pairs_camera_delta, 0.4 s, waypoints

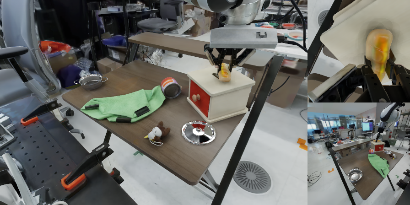R 220 -100 576, 13 64 76, -98 -6 21, 27. Camera 393, -6 -81 -58

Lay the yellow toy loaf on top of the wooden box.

position x=+4 y=+2 z=-2 rotation rx=-0.4 ry=-0.4 rz=+0.9 grip=-27
